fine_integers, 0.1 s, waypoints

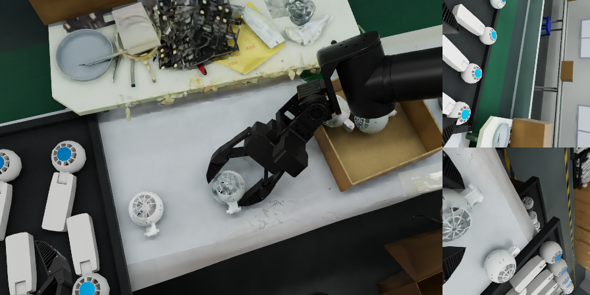R 383 -104 32, -2 81 -59, 86 31 40, 70. L 474 224 200, 94 -14 -30, -14 -99 2, 94. Camera 233 21 889, 24 -19 -95, -61 -79 0
38290,-10362,3177,-12048,-21275,-10673,7006,47408,22400,20006,24521,-1625,17968,9440

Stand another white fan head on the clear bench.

37980,-11120,4164,-11981,-21257,-10659,6974,47408,22400,20006,24521,-1625,17968,9440
